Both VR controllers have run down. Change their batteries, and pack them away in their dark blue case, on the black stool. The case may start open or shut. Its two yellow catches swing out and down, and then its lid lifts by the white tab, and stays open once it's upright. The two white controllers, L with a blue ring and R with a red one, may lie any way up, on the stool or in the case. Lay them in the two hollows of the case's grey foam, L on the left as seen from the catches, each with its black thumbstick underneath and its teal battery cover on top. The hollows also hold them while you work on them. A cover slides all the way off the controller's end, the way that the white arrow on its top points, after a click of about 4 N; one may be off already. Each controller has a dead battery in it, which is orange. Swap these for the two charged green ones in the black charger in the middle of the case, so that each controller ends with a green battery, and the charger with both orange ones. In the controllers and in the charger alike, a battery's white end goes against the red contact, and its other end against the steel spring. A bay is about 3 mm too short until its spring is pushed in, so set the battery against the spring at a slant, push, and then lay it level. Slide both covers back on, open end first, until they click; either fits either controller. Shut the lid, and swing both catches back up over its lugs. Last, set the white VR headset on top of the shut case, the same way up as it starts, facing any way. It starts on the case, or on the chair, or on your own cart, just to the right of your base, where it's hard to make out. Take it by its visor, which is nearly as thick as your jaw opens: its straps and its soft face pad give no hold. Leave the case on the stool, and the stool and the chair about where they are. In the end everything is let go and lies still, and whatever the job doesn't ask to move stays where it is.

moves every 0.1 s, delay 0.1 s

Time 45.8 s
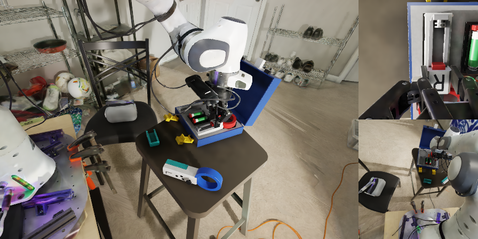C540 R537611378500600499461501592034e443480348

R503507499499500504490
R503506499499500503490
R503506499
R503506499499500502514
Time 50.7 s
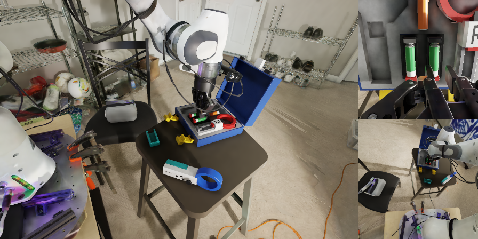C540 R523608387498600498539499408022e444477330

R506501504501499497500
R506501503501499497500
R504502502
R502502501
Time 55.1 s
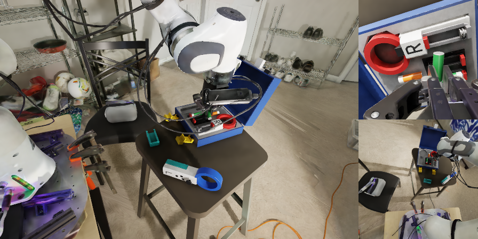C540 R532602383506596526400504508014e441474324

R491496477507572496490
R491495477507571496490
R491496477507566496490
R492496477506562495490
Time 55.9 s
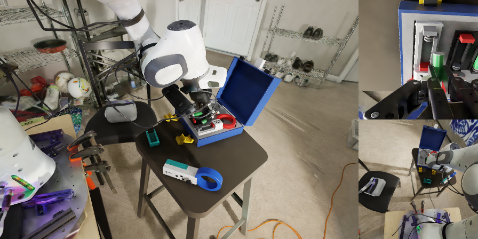C540 R531606379533593515458500591014e434470340

R498503483500505498490
R498501487500503498490
R497499488500502498490
R497498489500502498490
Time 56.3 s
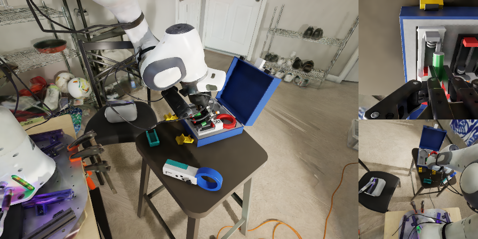C540 R531608378533593515460500591014e434471341

R497497489500502498490
R497497489500502498490
R497497489
R497497491
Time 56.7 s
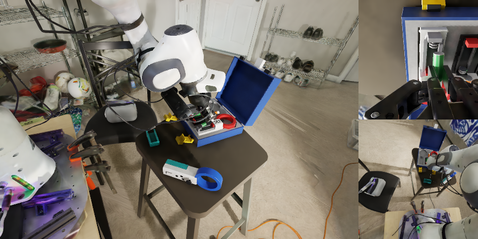C540 R531608376535593514461501592014e434471341

R497496495
R497495498
R498496500
R498497501
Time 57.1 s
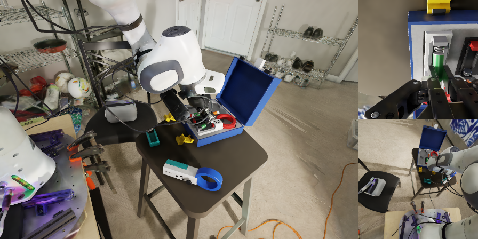C540 R530607375535592514462501592014e434470340

R499499501
hold
R500501501
hold
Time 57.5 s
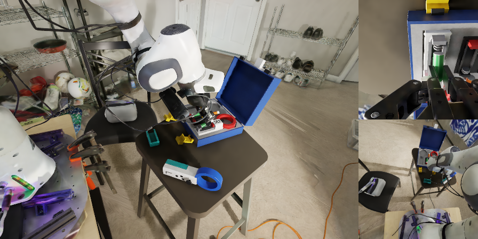C540 R530607375536592514462501592014e433470340

hold
hold
hold
hold
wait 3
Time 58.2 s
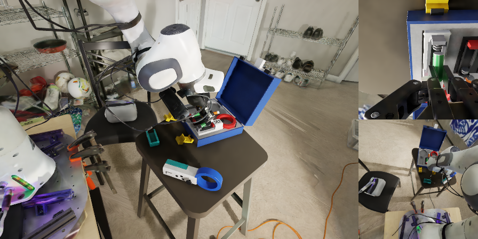C540 R530607375536592514461501592014e433470340

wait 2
R501503500
R502505501
R502505500
R501506500
R500505499
R498505499
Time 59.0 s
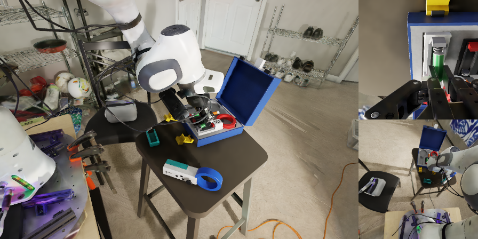C540 R529607374535593514461501592014e433470340

R496505498
R494505497
R494504497
R494504497
R495504498
R495504498
R495504498
R496503498
R497502499
R498502499
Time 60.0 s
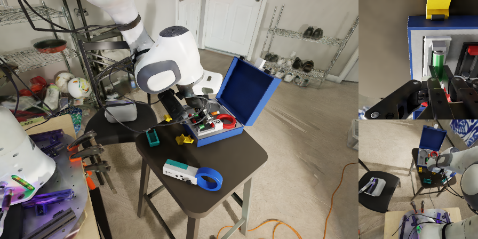C540 R528608374535593514461501592014e433470340

R498501499
hold
hold
hold
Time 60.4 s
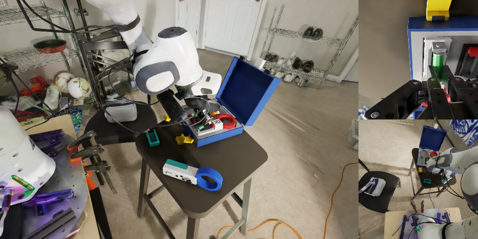C540 R528608374535592514461501592014e433470340

hold
R499502500498500504490
R500503500497500508490
R500504500495500512490
R500505500494500515490
R500505500493501515490
R500505500493501515490
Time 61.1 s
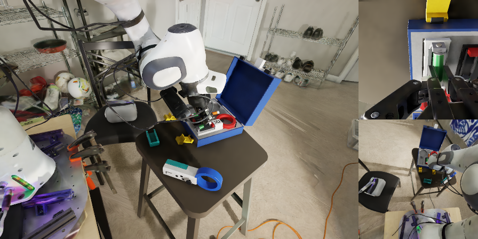C540 R528608374526596511461500592014e433470341

R500506500493501514490
R501507500493501513490
R501507500493501512490
R501507500492501512490
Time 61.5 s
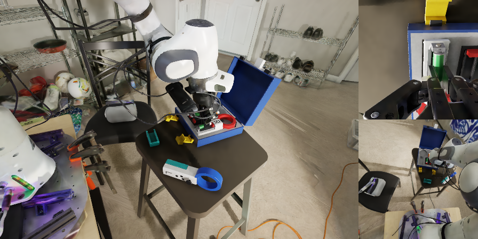C540 R528609374515599508461499592014e435471342

R501507500492501512490
R502507500492501512490
R502508500493502510490
R503508499493502508490
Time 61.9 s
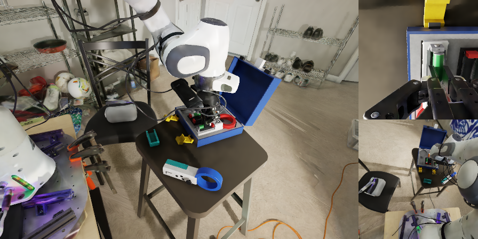C540 R528610375505600505460498592013e437473343

R503506498494502505490
R503504497494502503490
R503503497494502502490
R503503497495502502490
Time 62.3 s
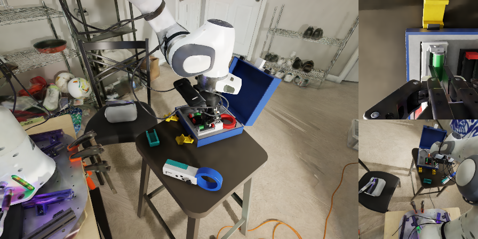C540 R528611375502600504460497591013e439474343

R503503497495502502490
R503503498496503501490
R503502498497502501490
R502501499
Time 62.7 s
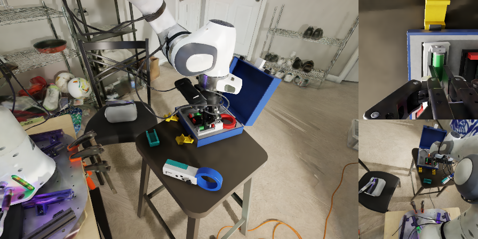C540 R528612374500600500461500592014e439475344

R502501499
R502501499
R502501499
R502501499
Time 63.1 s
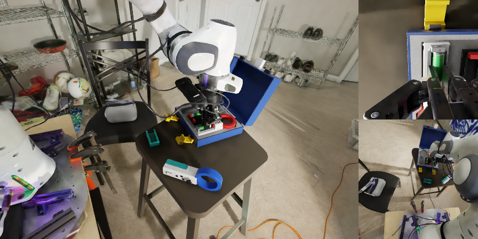C540 R529612375500600499461501592014e439475345

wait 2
R501500499
R501499499
R501499499500500499514
R501499499500500499509
R501499499500500499509
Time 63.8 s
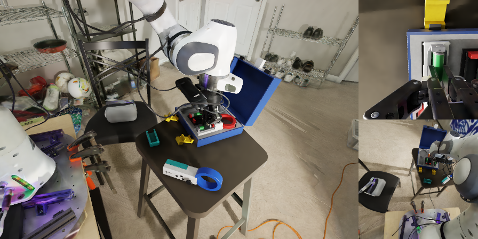C540 R529612374500600499461501592021e439476345

R502498500
R502498500
R501498501
R501498501
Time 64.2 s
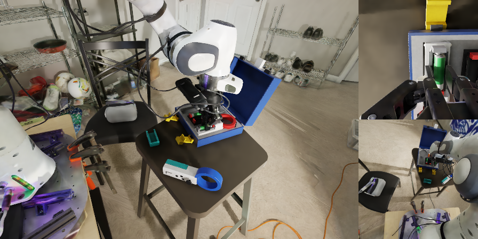C540 R529612374500600499461501592022e439475344

R501498501
R501498501
R501498501
R501498501
R501498501
R501484501
R501471501
R494464489501508499500
R486462476500515499500
R471468457500526499500
R460474445501533499500
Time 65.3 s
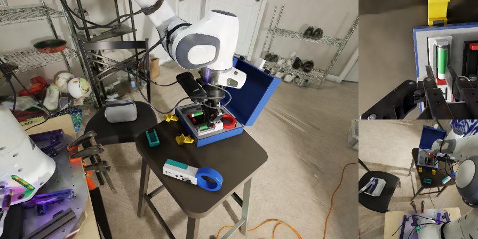C540 R529604369503600499474502596022e434471342

R454479438501538498540
R453481437502540497540
R455484441502538496539
R458487445502535495530
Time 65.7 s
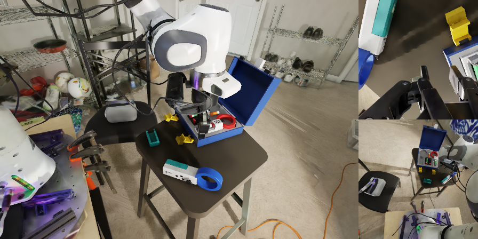C540 R518601349503600497513503599043e425464336

R465494455502527496521
R471500464502520497512
R478508472501512497500
R484514476501507498500
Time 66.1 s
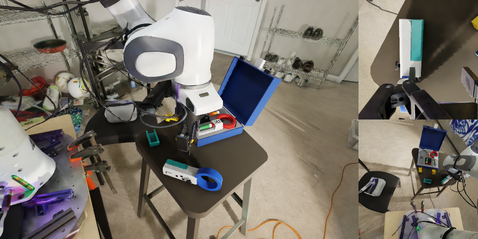C540 R509602336505600496537502593064e418461332

R488519478501504498500
R490522479
R495517485
R498511491
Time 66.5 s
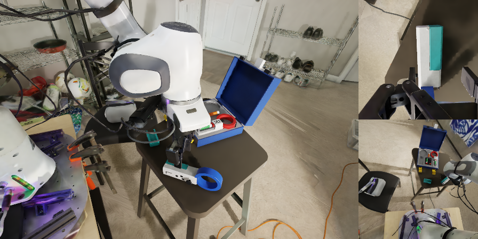C540 R505608330506600496541501591064e419461331

R502504496
R503500499
R503498499
R503498499
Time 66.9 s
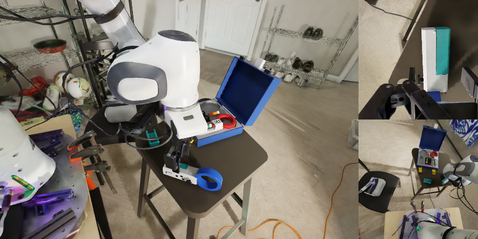C540 R505609330506600496541502591064e420462331

R502498499
R502499500
R501499501
R501499502
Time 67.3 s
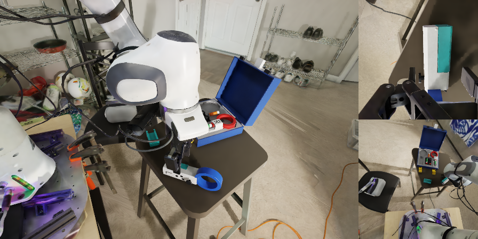C540 R505609329506600497540500592064e420462331

R501499502
R501499502
hold
hold
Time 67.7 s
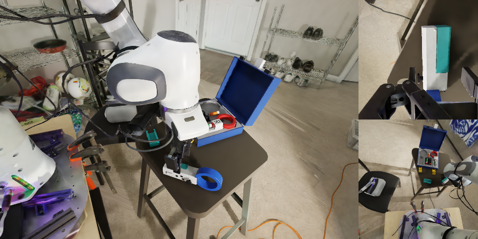C540 R505609329506600497540500592064e421462331

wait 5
R499506500500499501500
R499512500501498501500
R499518500
R500523499501498500500
R501523498500498500490
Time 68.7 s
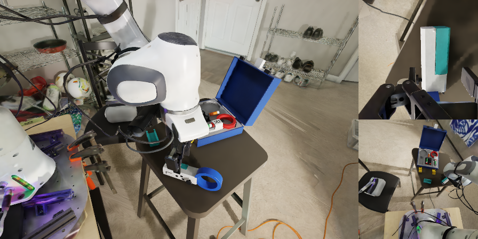C540 R505611330506600499539499592064e422463331

R501522498500498500490
R501519499500498500492
R503516499
R503511499
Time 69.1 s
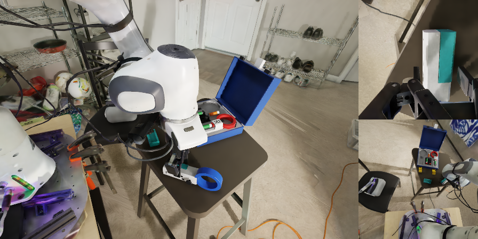C540 R505616329506600499538498593054e426464331

R503508499
R503506499
R503505500
R503505500
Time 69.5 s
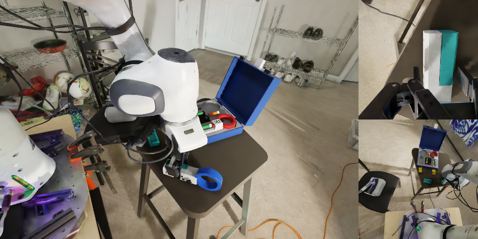C540 R505616329506600499537498593054e427465331

R503505499
R502505499
R501504499
R501502500
R501500500500500500460
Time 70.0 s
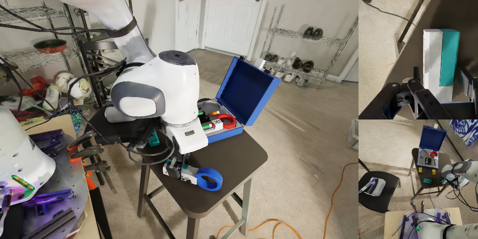C540 R506618329506600499537499593054e428466332

R500499500500500500460
R500499500500500500460
R499499500500500500460
R499499500500500500460
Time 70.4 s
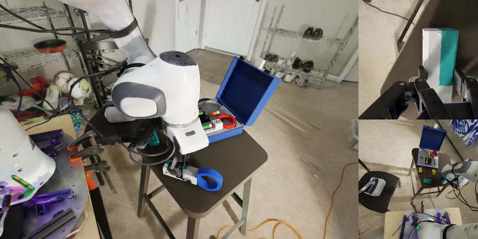C540 R506618329506600499537499593040e429466332

R499499500500500500460
R499499500500500500460
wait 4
R499488500501500500490
R499476501502499500490
R501474503509494499490
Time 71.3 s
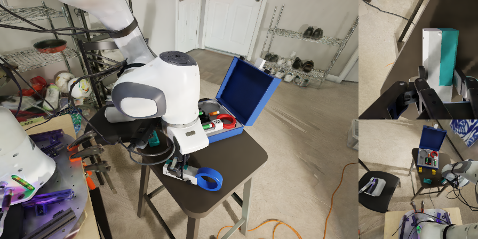C540 R506617329507600499537498593040e428465331

R501476504512492499490
R501480504517487499490
R501485504515488500490
R504489507521484499490
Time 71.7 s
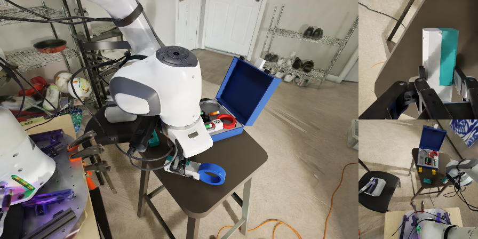C540 R507613330508599513528485595040e425464327

R508491511527480498490
R512492513532476497490
R516495512535475496490
R518500510534476496490
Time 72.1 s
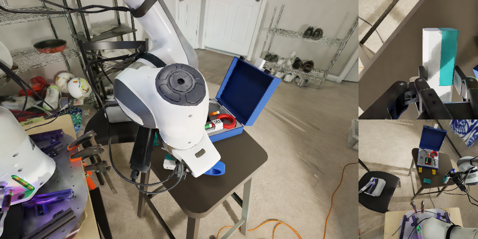C540 R507610332504591542507458591040e428465321

R519504511533477497490
R517513511525482498490
R515519511518488499490
R511519510511493500490
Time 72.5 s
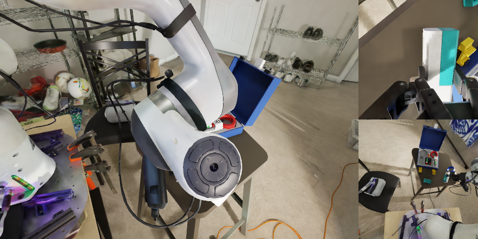C540 R511613333497577564489436576040e436472313

R507514510507496501490
R505507508505498501490
R503502506504499501490
R502500504503499501490
